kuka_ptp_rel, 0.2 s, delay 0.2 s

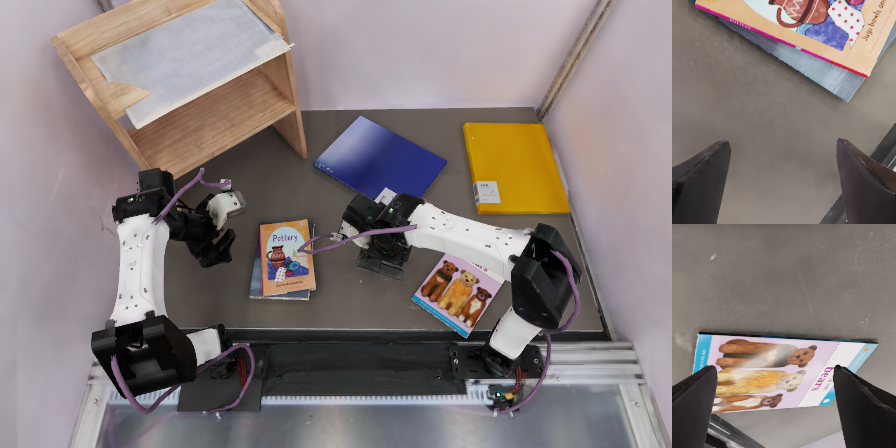R joints 53 95 74 -61 14 -17, 216 -101 108, 26 -4 -97, 91 -34 25, 72. L joints 14 69 63 -73 33 70, 223 297 168, 28 -49 -83, -86 -51 0, 65. Camera -166 12 954, 48 4 -87, 0 -100 -4

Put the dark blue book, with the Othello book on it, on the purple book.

R: PTP_REL {A1 8.55, A2 2.23, A3 0.02, A4 -0.23, A5 6.81, A6 3.94}
R: GRIP(68.4)
L: PTP_REL {A1 -3.58, A2 4.11, A3 -0.61, A4 2.11, A5 -2.06, A6 4.17}
L: GRIP(70.4)
